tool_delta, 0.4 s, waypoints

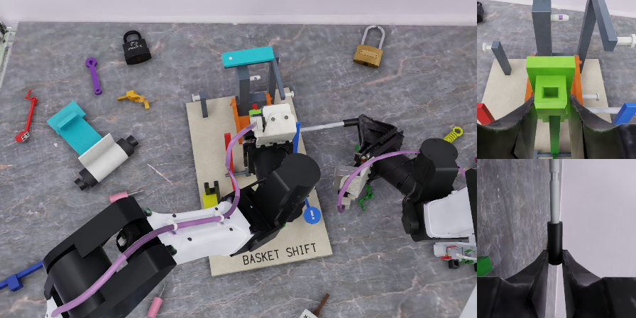R 228 794 442, -63 23 74, -5 -96 26, 14. L 31 743 407, -17 14 98, 99 -1 17, 28. Camera 868, -1 91 42, 100 1 0

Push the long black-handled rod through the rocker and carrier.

R504498502499499501486 L499499496500512500472
